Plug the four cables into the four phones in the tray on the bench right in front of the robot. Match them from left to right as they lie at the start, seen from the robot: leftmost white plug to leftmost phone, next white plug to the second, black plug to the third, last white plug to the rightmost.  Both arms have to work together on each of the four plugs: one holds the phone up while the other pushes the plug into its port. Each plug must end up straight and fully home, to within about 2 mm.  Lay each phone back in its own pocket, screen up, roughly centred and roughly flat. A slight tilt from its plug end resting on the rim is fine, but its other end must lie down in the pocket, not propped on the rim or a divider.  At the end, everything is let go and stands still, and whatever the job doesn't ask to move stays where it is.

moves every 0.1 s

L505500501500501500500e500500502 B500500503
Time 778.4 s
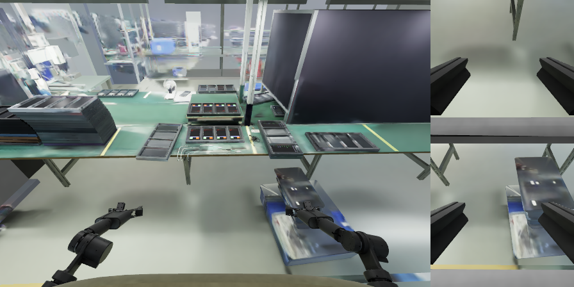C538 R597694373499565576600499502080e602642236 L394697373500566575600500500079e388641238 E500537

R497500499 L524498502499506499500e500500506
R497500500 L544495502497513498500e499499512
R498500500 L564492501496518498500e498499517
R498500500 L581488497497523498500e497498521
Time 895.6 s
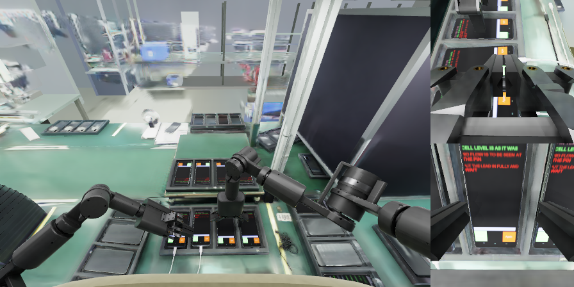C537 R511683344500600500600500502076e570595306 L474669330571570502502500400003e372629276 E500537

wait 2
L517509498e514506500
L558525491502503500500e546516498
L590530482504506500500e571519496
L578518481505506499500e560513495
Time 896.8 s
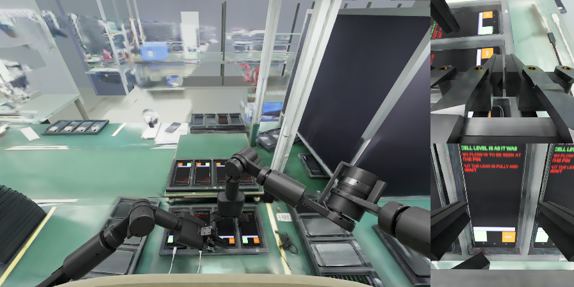C537 R511683344500600500600500502076e570595306 L505679324571570500496505400003e395635275 E500537

R499502501 L500501503
R498502501 L500502503
R498502501 L500502503
R498502501 L500502503
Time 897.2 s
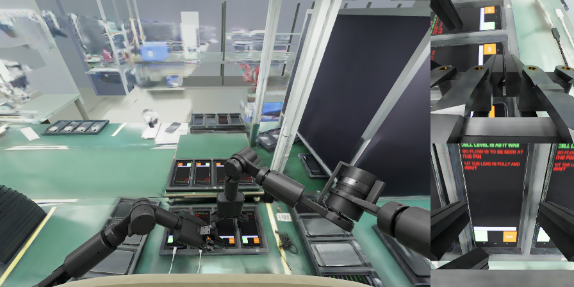C537 R511684343500600499600500502076e569594306 L504680325571571500495505400003e395634275 E500537

R498502501 L500501503
R498502501 L500502503
R497502501500501500500 L500502504
R497502501 L500501504
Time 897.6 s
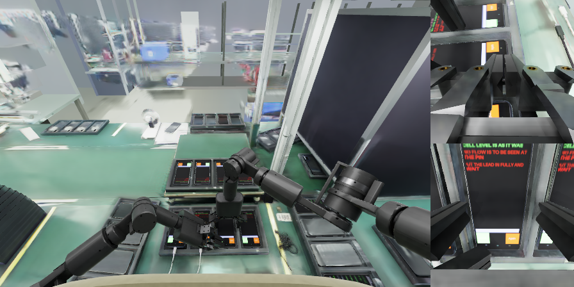C537 R510684343500600499600500502076e568594305 L504681326571571500495505400003e395634276 E500537

R498502501 L500501503
hold
hold
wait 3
R499502501 L503502499500499500500
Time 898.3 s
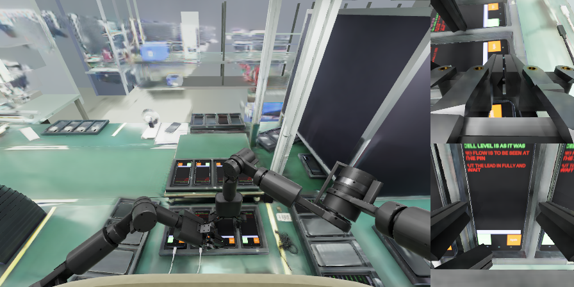C537 R510685344500600499600500501076e567594305 L504681327571571501496505400003e395634276 E500537

R498504503 L505503497
R499503502 L503502497
R499503502 L500502499
R498505503 L499503500
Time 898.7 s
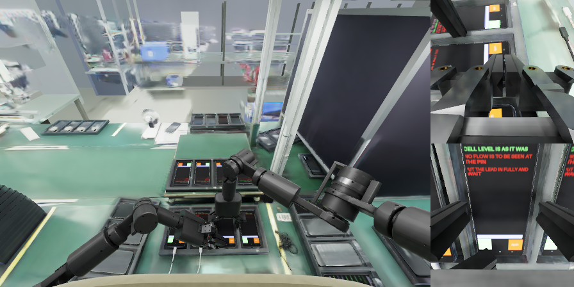C537 R509686345501600499600499502076e565593305 L505682327571570502497505400003e396634276 E500537

R498503502 L499502499
R499502500 L500500497
R500502500 L501500496
R501502500 L501500495
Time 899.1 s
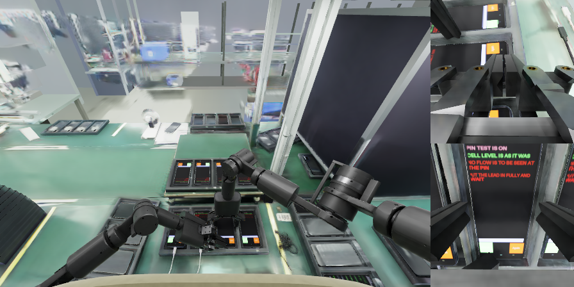C537 R509687346500600500600500502076e564592305 L505682326571570501497505400003e396635275 E500537

L501500497
L500502500
L499503500
L498503500
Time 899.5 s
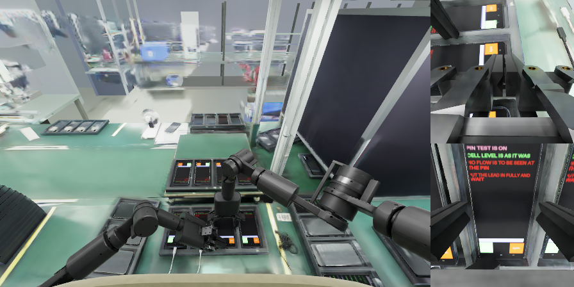C537 R509687346500600500600500502076e564592305 L505682326571570502497506400003e396635274 E500537

L499504501
L499504501
L499502500
L499500501503500500500
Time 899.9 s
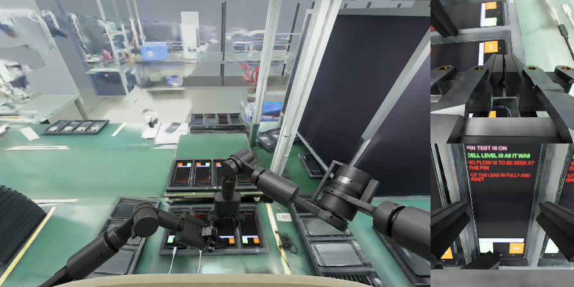C537 R509687346500600500600500502076e564592305 L505683326571570502497506400003e396635274 E500537

L500499503507500500500
L500500503508500500500
L500499504508500500500
L501499503513500500500
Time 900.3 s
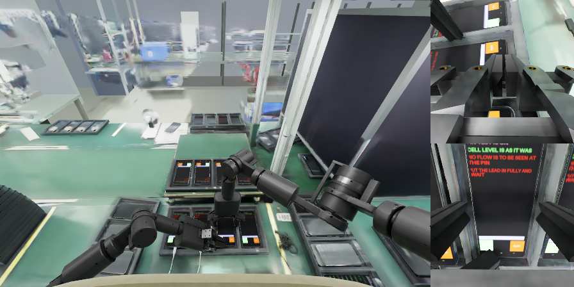C537 R508687346500600500600500502076e564592305 L505683327571569511497518402004e394637270 E500537

L502499502517500499500
L501500500511500499500
hold
hold
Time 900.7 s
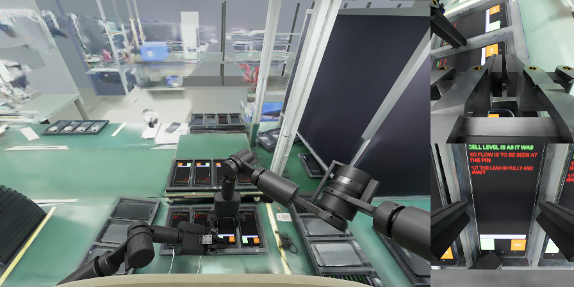C537 R508687346500600500600500502076e564592305 L506683327572567519497531405004e393640263 E500537

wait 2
R500501500 L500499502
L500499503
L500499503
L501498503
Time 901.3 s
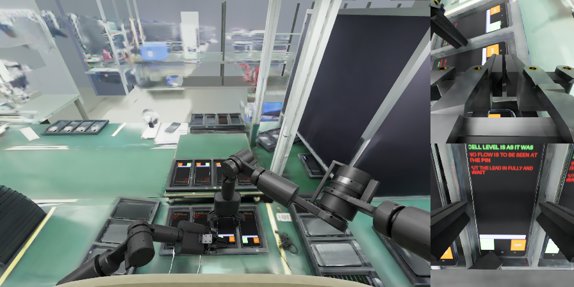C537 R508687346500600500600500502077e564592305 L506683327572567518496530405004e393639264 E500537

L501497502e507501498
L500495502e508501497
L500495502
L500494501
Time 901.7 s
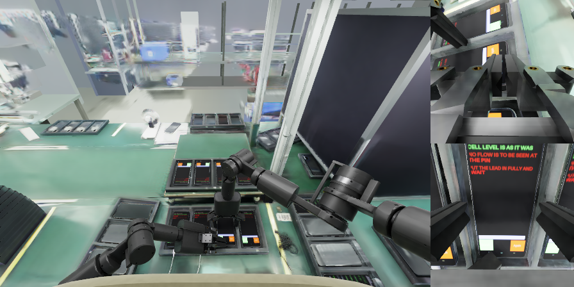C537 R508687346500600500600500502077e564592305 L506682327572567518496530405004e395640263 E500537

L500494502
L500494502
L500494502
L500493502
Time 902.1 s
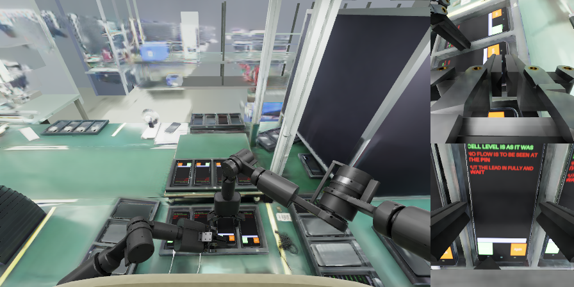C537 R508687346500600500600500502077e564592305 L506680327572568518496530405004e395639264 E500537

L500493503
L500493503
L500493502e506500500
L500493503e506500500
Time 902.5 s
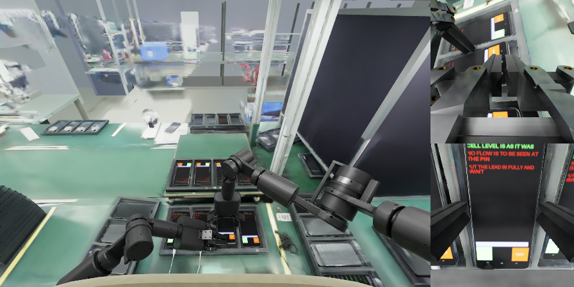C537 R508687346500600500600500502077e564592305 L506677327572567518496530405005e396639264 E500537

L500494503
L500493503
L500496502
L500498502
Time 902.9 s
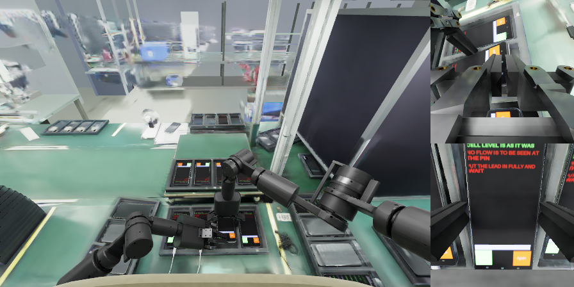C537 R508687346500600500600500502077e564592305 L506675328572567518496529405005e397639265 E500537

R500500500501500500488 L499499502
R499499500501500500488
R500499500500500500489 L500499499
R500499500500500500492 L501500496
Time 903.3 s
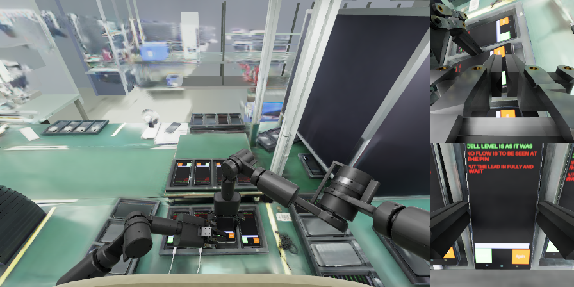C537 R508686346500600501600500501074e565593305 L505674329572567519496531405005e397639265 E500537

R500499500500500500492 L500501495
R500500500500500500492 L500500495
R500499500 L500499495
R500498499 L500498496
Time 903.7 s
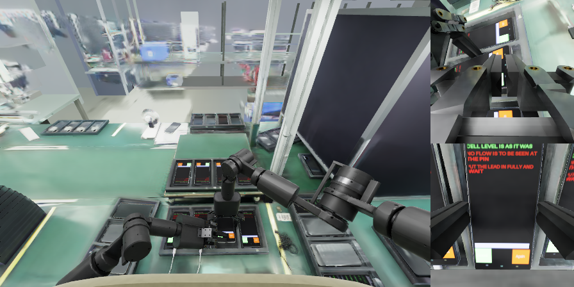C537 R508686346500600501600500501074e565593305 L506674328572567520497532405005e397639264 E500537

R500495499504500500490 L498494495496500500512
R500492500508500500490 L496490493492500500512
R501491500509499500490 L496488493491500500510
R501491500509499500490 L496488493491500500500
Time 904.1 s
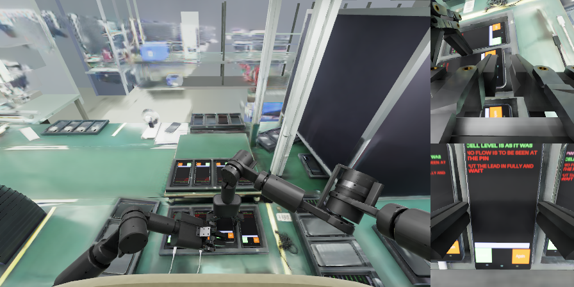C537 R507683346499599512600501501074e570596305 L504671324572569512496521402015e397638267 E500537

R501494500506500500490 L497492496494500500500
R501498500 L499497499
hold
hold
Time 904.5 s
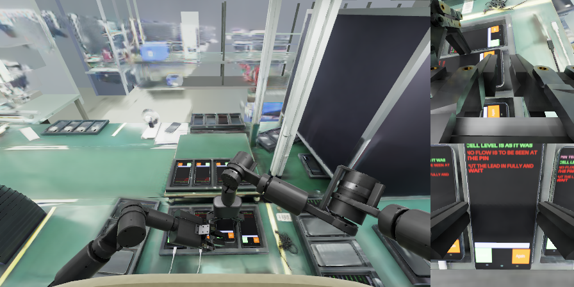C537 R507682346499599515600501501074e572597305 L504669324572569510496518402015e397638269 E500537

hold
R503499499500501500490e502500500
R510498499500505500490e509502502
R518498498500511500490e516504503
R527497496500515501490e524505503
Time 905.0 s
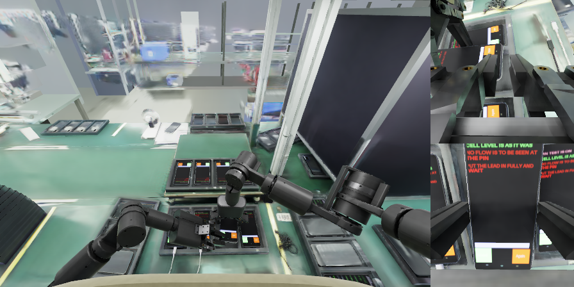C537 R511681346501599516600501492074e576598306 L504669324572569510496518402015e397638269 E500537

R534496493500518501490e532506503
R539496490500520500490e534506502
R541495488501520500490e535505501
R542495486501519500490e536504500
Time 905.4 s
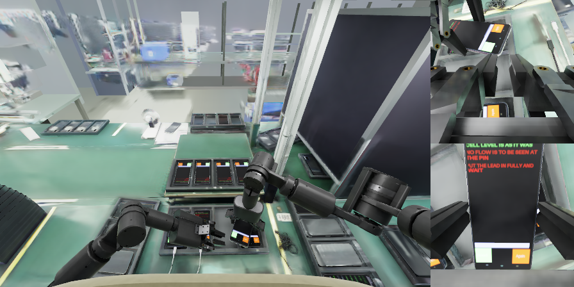C537 R529678341504599516591503460074e591601306 L504669324572569510496518402015e397638269 E500537

R540496485500517499490e533503498
R535497485500514499490e528502498
R527497488501511499490e522501498
R517498493501507499490e514501498
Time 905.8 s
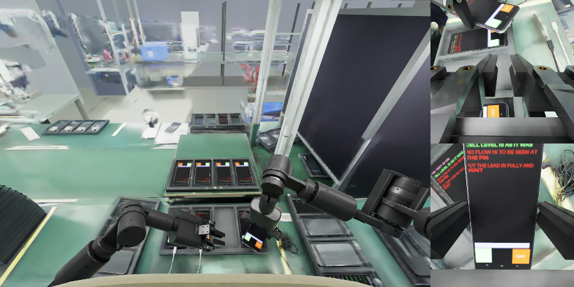C537 R542677336508598516582502442074e601601306 L504669324572569510496518402015e397638269 E500537

R507499497e506500499
hold
hold
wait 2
L518518475494499501500e513505486
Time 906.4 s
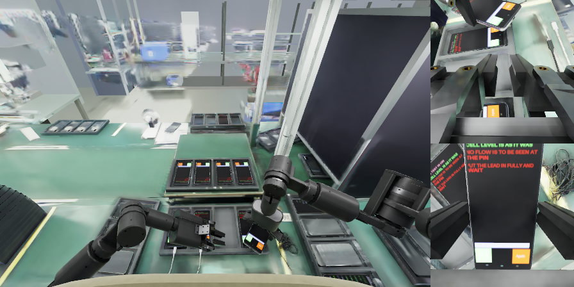C537 R543677335509598516581502441074e602601305 L505670323572569509497516401015e399638267 E500537

L552544426485498501500e536513460
L560543413484500501500e540512454
L532518454492501500500e522504476
L507502492
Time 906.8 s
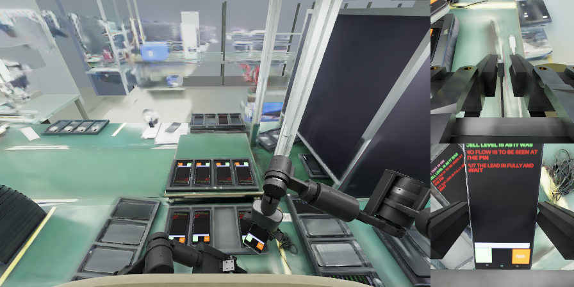C537 R543677335509598516581502441074e602601305 L522682298571570498497499400015e410641256 E500537

hold
hold
hold
R500501500500503500490 L501501499500499500500
R500500501500507500490 L502502499
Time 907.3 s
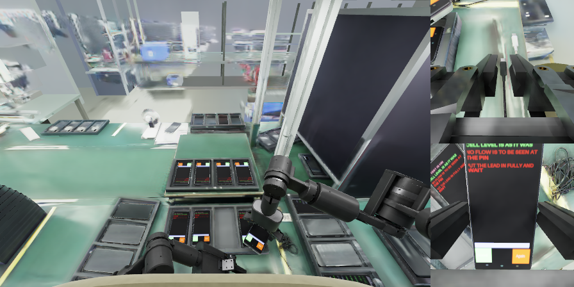C537 R543677335509598515580502440074e602601305 L522682299571571498498500400015e410641256 E500537

R500500500500509500490 L502503499500499500500
R500500500500509500490 L502503500
R499500500500505500490 L501503500
R500500500500506500490 L501502500500498500500
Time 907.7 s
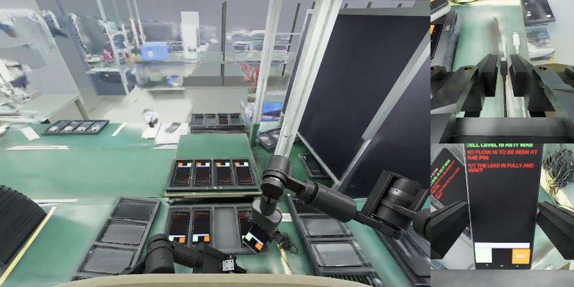C537 R543677334511598514572502431074e601602305 L522684299571571500500500400015e410641254 E500537

R500500500500509500490 L501503500
R500500500500510500490 L501504500
R500500500500508500490 L501503500500499500500
R500500500500511500490
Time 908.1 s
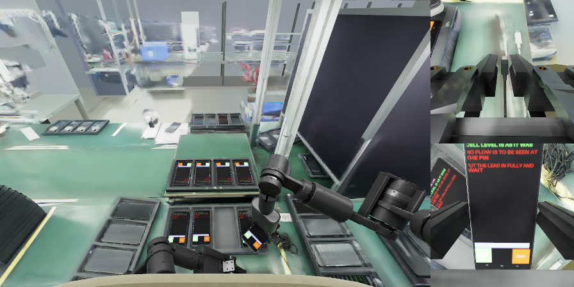C537 R543677334513598512561502421074e599603305 L522685299571571501502500400015e411642253 E500537

R500500500500517501490
R500500499499518501490
R500500499499518500490
R500500500500518500490
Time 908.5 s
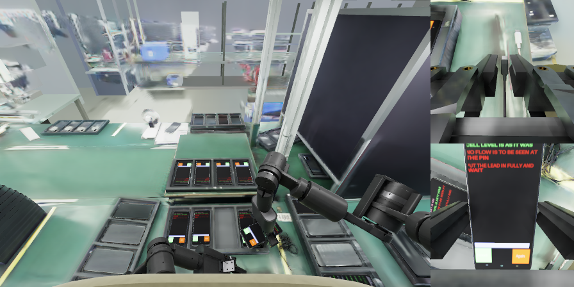C537 R543678334514599508540502409074e596604304 L522685299571571501502500400015e411642253 E500537

R499500500500518500490
R500500500500510500490
hold
hold
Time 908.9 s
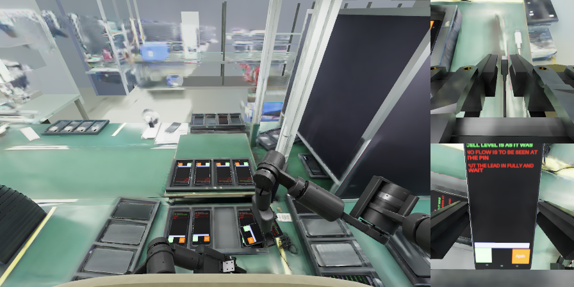C537 R543678334515599506525502403074e594605304 L522685299571571501502500400015e411642253 E500537

hold
L501501500
L502502499
L503503499
L503504499
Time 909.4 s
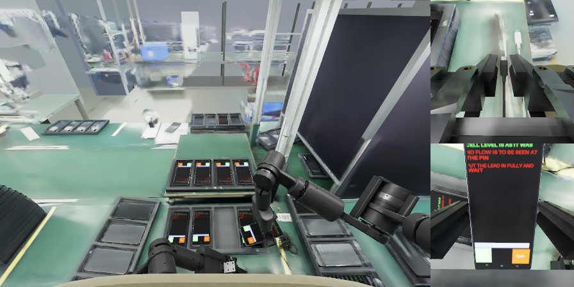C537 R543678334516599506525502403074e594605304 L523686299571571501502500400015e411642252 E500537

L500504499
L497505500
L498504501500500500491
L500502500500500500491
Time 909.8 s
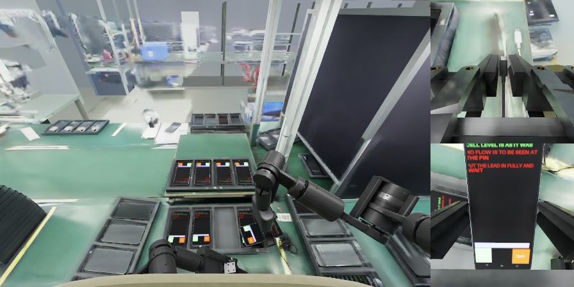C537 R543678334516599506525502403074e594605304 L524687299571570501502500400013e411642252 E500537

L500500500500500500493
hold
L501494500
L502488500
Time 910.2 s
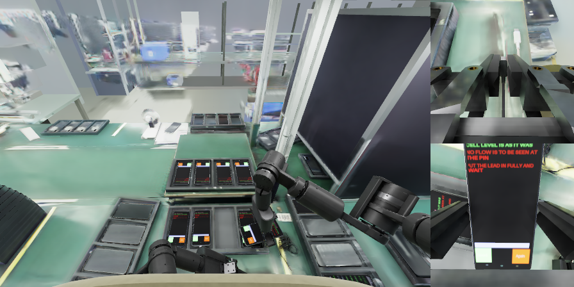C537 R543678334516599506525502403074e594605304 L523686298571571501502499400009e411642252 E500537

L501486500
L501486501
L502486501
L502488500
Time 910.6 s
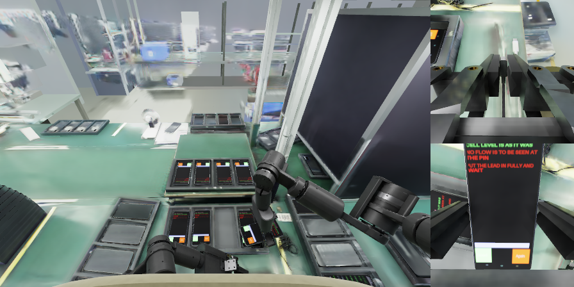C537 R543678334516599506525502403074e594605304 L524681299571571501502499400009e412641253 E500537

L501494500
hold
hold
hold
L495497517500496500500e497499508
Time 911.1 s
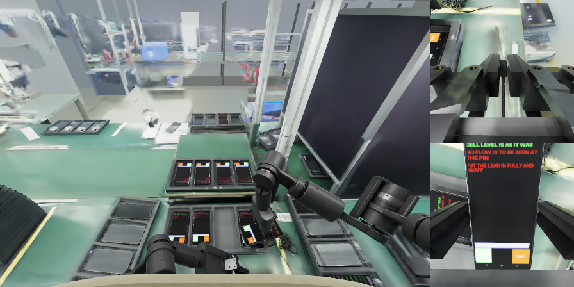C537 R543678334516599506525502403074e594605304 L524680299571571501502499400009e413641254 E500537

L484490556500486501500e492495526
L477480584501479501500e489490540
L480480571502483500500e490490534
L491490532501493500500e495495515
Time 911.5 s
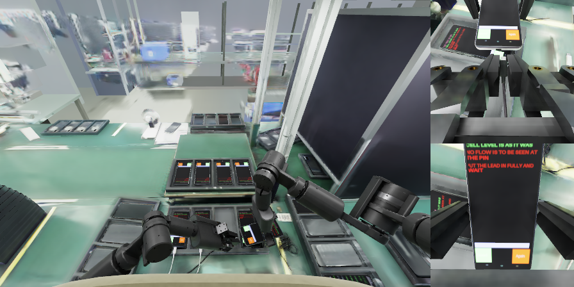C537 R543678334516599506525502403074e594605304 L517672327568571519526500404009e409638266 E500537

L498498506
hold
hold
hold
L501500500501501500500
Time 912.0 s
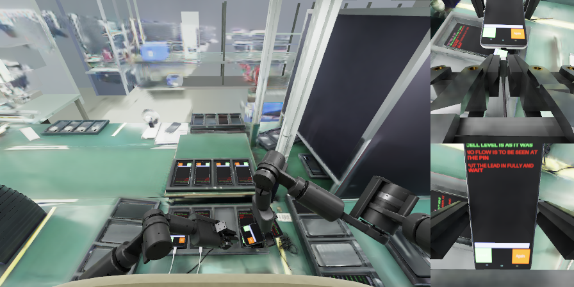C537 R543678334516599506525502403074e594605304 L516672327568571519527500404009e409638267 E500537

L503499500
L504499501
L503500501
L503500500501501500500
